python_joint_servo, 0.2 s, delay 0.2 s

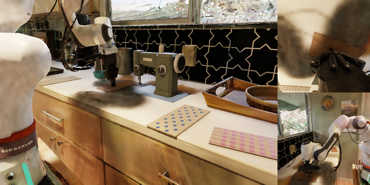R joints 34 22 -2 -112 -11 136 104, 544 309 17, 8 -10 -99, 90 43 3, 0. Camera -74 -563 293, 65 70 -29, 73 -68 0
arm.servo_j([0.586, 0.381, -0.034, -1.950, -0.198, 2.370, 1.817])
arm.gripper.move(0.000)

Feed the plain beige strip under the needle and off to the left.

arm.servo_j([0.570, 0.279, 0.042, -2.173, -0.060, 2.475, 1.774])
